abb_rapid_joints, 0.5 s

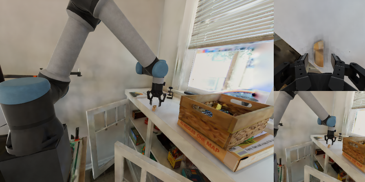R joints -185 -63 104 -131 -90 -49, 598 82 43, 0 0 -100, 70 -72 0, 50. Camera 213 -420 303, 40 87 -27, 91 -40 6
MoveAbsJ [-185.0,-63.0,104.0,-130.9,-90.0,-49.3], vmax, fine, tool0;
g_MoveTo 49.9;

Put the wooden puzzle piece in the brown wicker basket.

MoveAbsJ [-184.9,-61.5,105.0,-133.3,-90.0,-49.2], vmax, fine, tool0;
